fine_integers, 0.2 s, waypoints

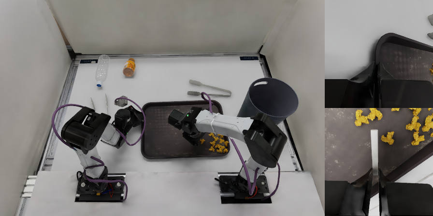R 185 -100 60, 28 -27 -92, -69 -72 0, 8. L 344 143 21, 86 -30 -41, 2 -79 62, 7. Camera -179 21 945, 52 2 -86, 0 -100 -2
18480,-9997,6017,27267,-10929,5596,764,34420,14252,2113,22086,4618,12485,730

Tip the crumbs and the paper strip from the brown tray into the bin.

18290,-10169,5824,27201,-10832,5556,0,34345,14287,1665,22209,4530,12372,0
